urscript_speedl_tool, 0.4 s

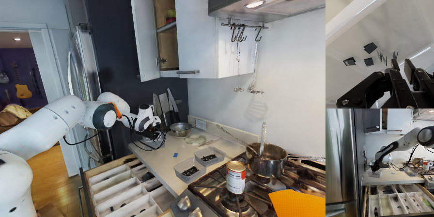R -130 538 1159, 3 89 46, -89 -18 41, 16. Camera 580, -2 25 97, 100 9 0

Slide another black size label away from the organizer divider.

speedl(in_tool([0.011, 0.000, -0.153, 0.00, 0.01, -0.02]), a=5)
rq_move(210)
